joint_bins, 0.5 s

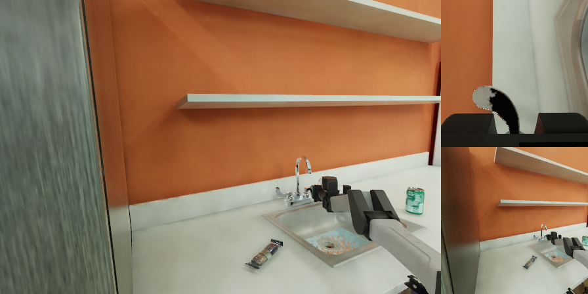R joints -28 180 154 22 7 90, 695 -350 62, 81 -58 -7, -6 4 -100, 10. Camera -107 444 431, 92 -36 -13, -37 -93 -4

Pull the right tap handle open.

132 62 29 132 149 136 14
